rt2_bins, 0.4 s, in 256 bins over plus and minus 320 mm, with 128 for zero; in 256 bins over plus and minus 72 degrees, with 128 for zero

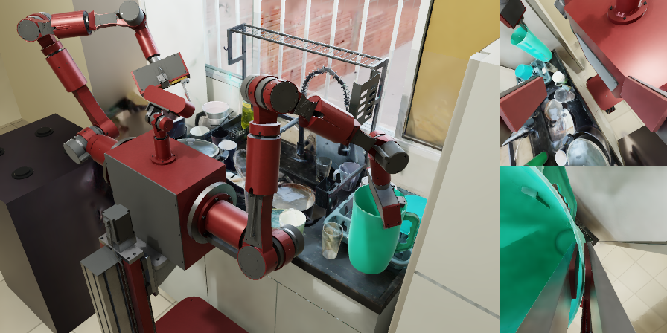R 316 -544 303, 24 -16 -96, -73 -67 -7, 5. L 152 111 510, -13 -64 -76, -82 50 -28, 85. Camera -634 -850 1125, 63 53 -56, 64 -76 0

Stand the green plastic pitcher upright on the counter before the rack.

0 124 129 110 127 128 128 255 128 128 128 128 128 128 20
